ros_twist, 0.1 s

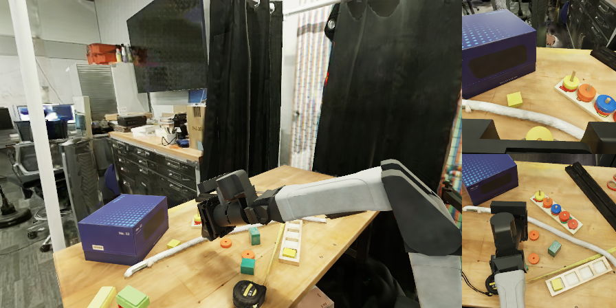R 531 107 69, 90 3 -44, 4 -100 1, 32. Camera 66 440 447, 71 -66 -25, -69 -73 -4

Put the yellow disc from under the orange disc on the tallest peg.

twist: {linear: {x: 0.070, y: -0.040, z: 0.025}, angular: {x: -0.02, y: -0.08, z: -0.11}}
gripper: {position: 0.021}
